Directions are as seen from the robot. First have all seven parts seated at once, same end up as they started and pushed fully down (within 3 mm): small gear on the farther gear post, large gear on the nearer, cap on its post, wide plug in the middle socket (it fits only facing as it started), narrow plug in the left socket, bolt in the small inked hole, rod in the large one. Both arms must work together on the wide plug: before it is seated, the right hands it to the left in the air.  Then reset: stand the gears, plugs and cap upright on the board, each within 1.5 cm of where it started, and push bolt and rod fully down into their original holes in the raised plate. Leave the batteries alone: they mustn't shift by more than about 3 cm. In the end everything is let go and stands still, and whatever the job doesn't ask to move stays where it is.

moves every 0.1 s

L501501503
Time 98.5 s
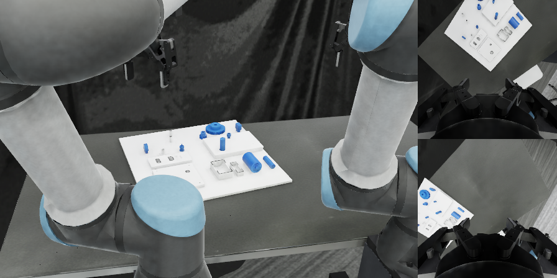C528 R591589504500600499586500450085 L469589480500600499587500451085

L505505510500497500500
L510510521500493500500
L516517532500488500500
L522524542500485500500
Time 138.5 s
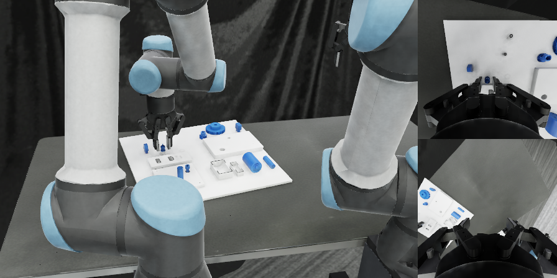C528 R591589504500600499586500450085 L470655530500600500594500535026

L500488500
L500488500
L500487500
L500486500
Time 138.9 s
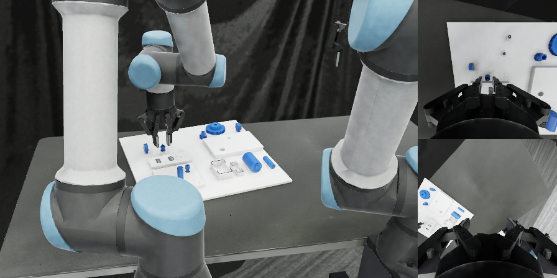C528 R591589504500600499586500450085 L470652530500600499594500535026

L500488501
L500494501
L500498501
L500498501
L500498501
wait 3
L487501504
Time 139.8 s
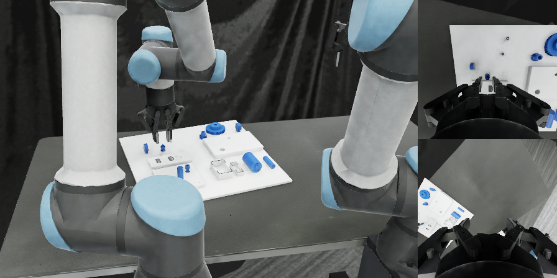C528 R591589504500600499586500450085 L470649530500600500594500535026

L463503510500499500500
L452505511
L468504506
L490503501
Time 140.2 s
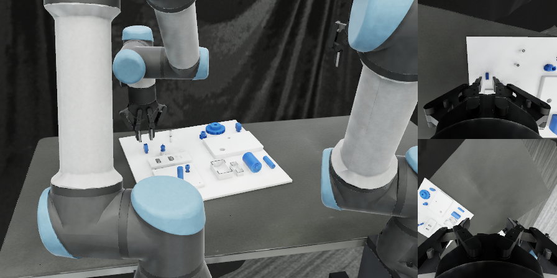C528 R591589504500600499586500450085 L458650533500600500594500535026

hold
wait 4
L500505500500498500500
L500509500500497500500
L500508500
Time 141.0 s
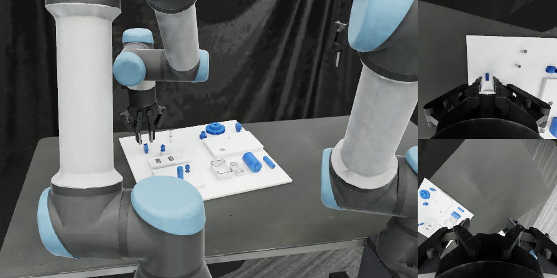C528 R591589504500600499586500450085 L458652533500600500593500538026

L500508500500498500500
L500508499500497500500
L500509499500497500500
L500507499
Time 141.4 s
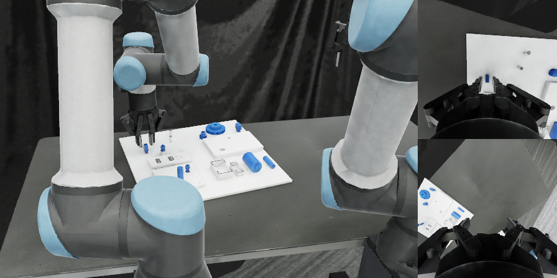C528 R591589504500600499586500450085 L458655533500600500591500540026

L500506499
L500506499
L500506499
L500505499500500500490
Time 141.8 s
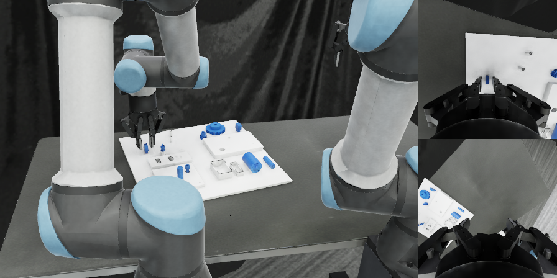C528 R591589504500600499586500450085 L458656533500600500591500540026

L500503499500500500490
L500501499500500500490
hold
hold
hold
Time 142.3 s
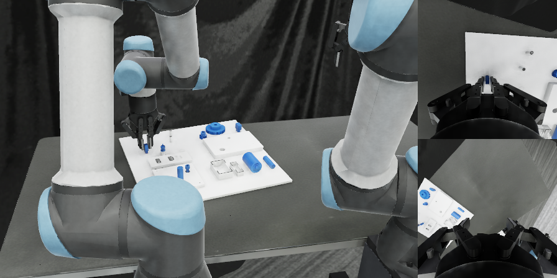C528 R591589504500600499586500450085 L458657533500600500591500540016

L500500499500500500484
L500500499500500500484
L500500500500500500485
L500500500500500500491
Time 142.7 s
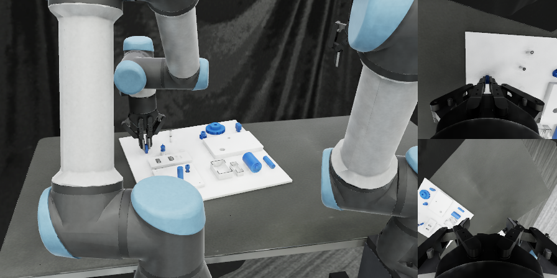C528 R591589504500600499586500450085 L458657533500600500591500540009

L500500500500500500491
L500500500500500500491
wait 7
L500499500
L500494500
L500489500
L500485501
L500485501
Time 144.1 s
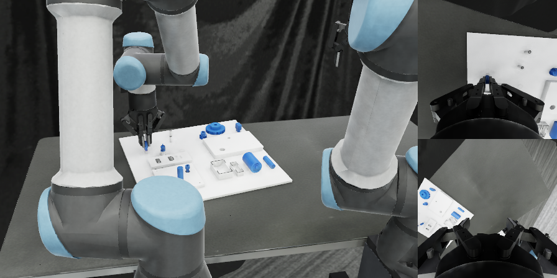C528 R591589504500600499586500450085 L458654533500600499591500540009

L500490501
L500494501
L500497502
L500497502
L500498502
L500498501
hold
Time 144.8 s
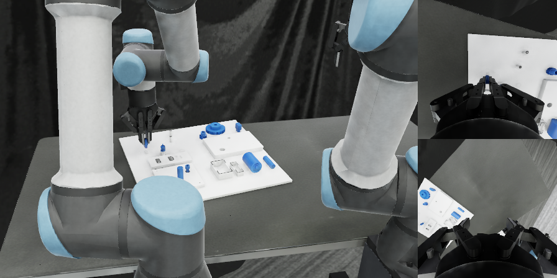C528 R591589504500600499586500450085 L458652533500600500591500540009

hold
hold
hold
L508500491
L523502470500503500491
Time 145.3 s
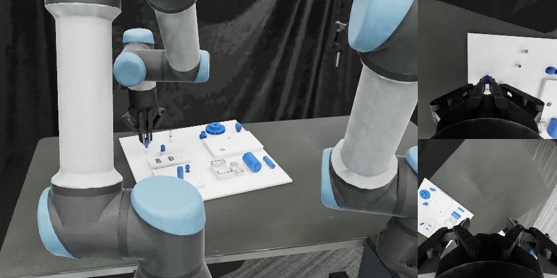C528 R591589504500600499586500450085 L458652532500600500591500540009

L535505450500506500491
L530505453500506500491
L516503474500503500491
L504501493
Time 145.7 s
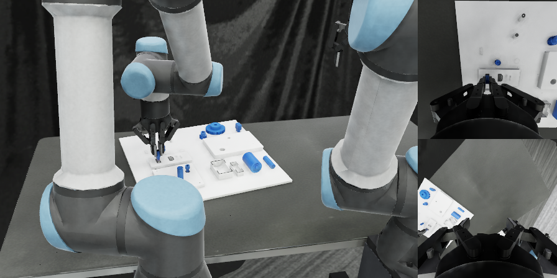C528 R591589504500600499586500450085 L468653518500600500594500535009

hold
hold
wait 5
R500500500500500500460 L500502499
R500500500500500500460 L500503499
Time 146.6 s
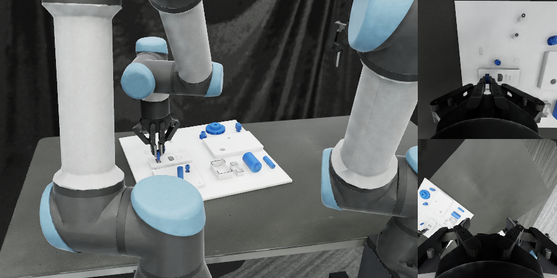C528 R591589504500600499586500450084 L468653517500600500594500535009

R500500500500500500460 L500503499
R500500500500500500460 L500503499
R500500500500500500472 L500503499
R500500500500500500483 L500503500
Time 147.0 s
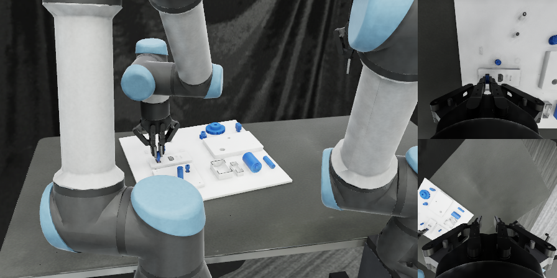C528 R591589504500600499586500450028 L468654517500600500594500535009

L501503500
L501503500
L500503500
L500503500
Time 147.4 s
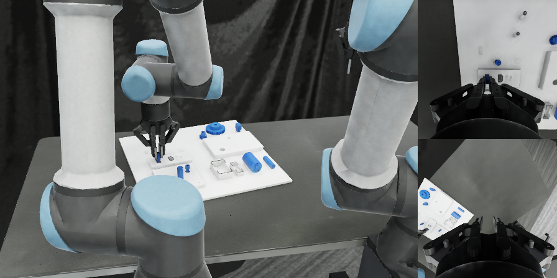C528 R591589504500600499586500450026 L468655517500600500594500535009

L500503500
L500502500
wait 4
L500501500
L500502500
L500503500
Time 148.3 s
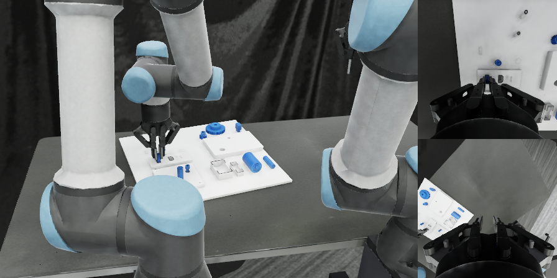C528 R591589504500600499586500450026 L468656517500600500594500535009

L500504500
L500503499
hold
L500500500500500500515
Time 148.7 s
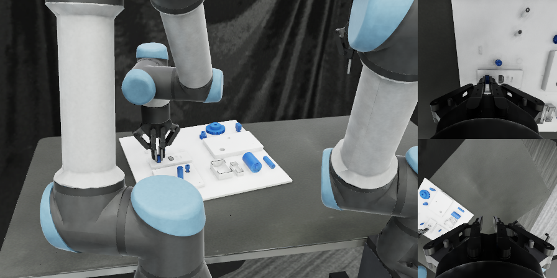C528 R591589504500600499586500450026 L468657517500600500594500535009

L500500500500500500515
L500500500500500500515
L500500500500500500507
hold
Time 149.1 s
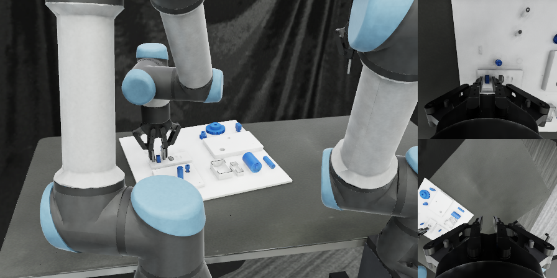C528 R591589504500600499586500450026 L468657517500600500594500535024

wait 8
L500493500
L500487500
L500486500
L500486501
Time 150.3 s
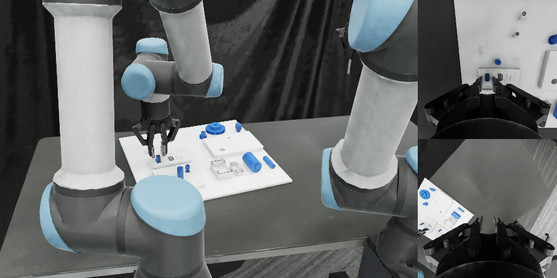C528 R591589504500600499586500450026 L468653517500600499594500535024

L500485500
L500485501
L500492500
L500497501
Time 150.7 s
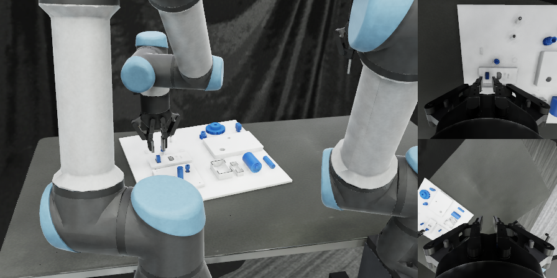C528 R591589504500600499586500450026 L468649517500600499594500535024

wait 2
R500501502
R499502507501499500500
R498505514502497500500
R497508522504496499500
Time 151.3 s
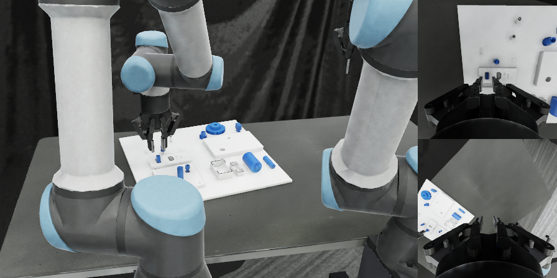C528 R591590507500600501587500451026 L468649517500600500594500535024

R496512528505494499500
R494515535506493499500
R491518539507492499500
R488521543508491499500
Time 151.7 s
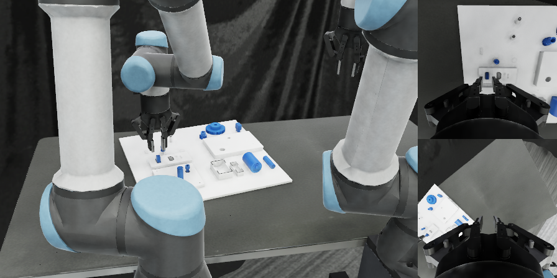C528 R589594518501600507591502458026 L468649517500600500594500535024

R484524545509490499500
R481526548509489499500
R477528548510489499500
R474530547510488499500
